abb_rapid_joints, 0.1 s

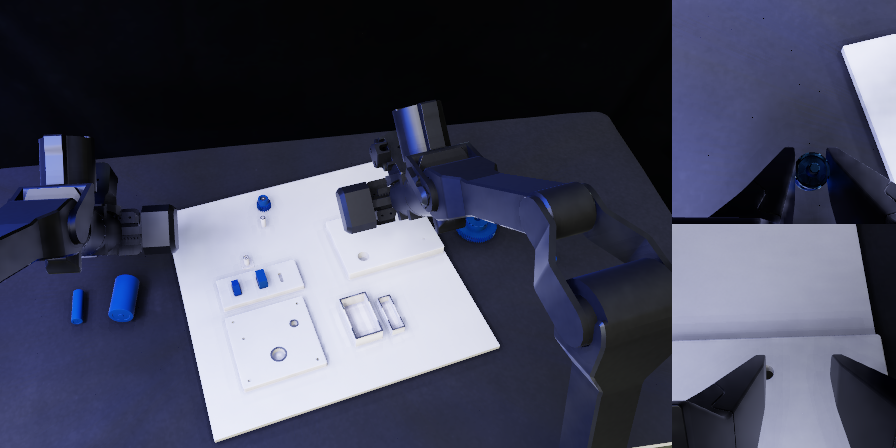R joints 9 107 68 -9 0 0, 480 -170 82, 66 11 -74, 17 -99 0, 27. L joints -5 106 69 -14 0 0, 472 215 78, 62 -4 -79, -7 -100 0, 10. Camera -109 -10 734, 65 -8 -76, -14 -99 -1
T_ROB_R: MoveAbsJ [9.3,107.3,68.4,-9.2,-0.1,-0.2], vmax, fine, tool0;
T_ROB_R: g_MoveTo 26.6;
T_ROB_L: MoveAbsJ [-4.6,106.4,68.8,-14.3,-0.3,-0.3], vmax, fine, tool0;
T_ROB_L: g_MoveTo 10.3;

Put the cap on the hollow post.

T_ROB_R: MoveAbsJ [1.2,102.4,62.6,-9.2,0.0,-0.1], vmax, fine, tool0;
T_ROB_R: g_MoveTo 27.0;
T_ROB_L: MoveAbsJ [-13.1,104.9,66.6,-13.6,-0.1,0.0], vmax, fine, tool0;
T_ROB_L: g_MoveTo 0.0;
